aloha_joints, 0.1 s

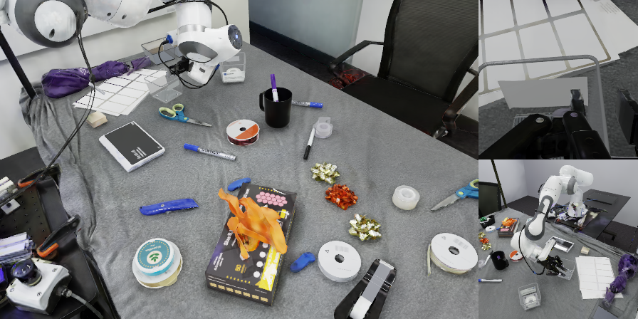R joints 9 70 -1 -58 58 102 60, 672 315 72, -28 80 -53, 96 25 -14, 30. Camera 267 -714 624, 40 62 -68, 81 -58 -6
[0.159, 1.223, -0.009, -1.005, 1.018, 1.772, 1.048, 0.34]

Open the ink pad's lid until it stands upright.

[0.161, 1.208, -0.010, -1.027, 1.019, 1.785, 1.035, 0.34]
